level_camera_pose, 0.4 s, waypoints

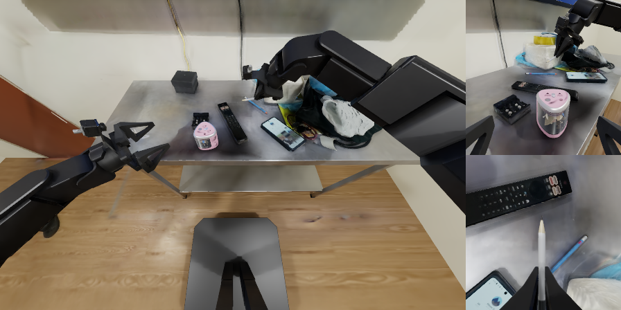R 90 305 423, -38 86 33, -4 -37 93, 6. L -211 289 230, 76 3 65, 65 -1 -76, 98. Base. Camera 423, 0 87 50, 100 0 0
R522576356462586533496463593006 L447572307576503565565499424098 B500500500

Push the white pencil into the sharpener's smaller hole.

R518566351466584543468447579000 L447572307576503565565499424100
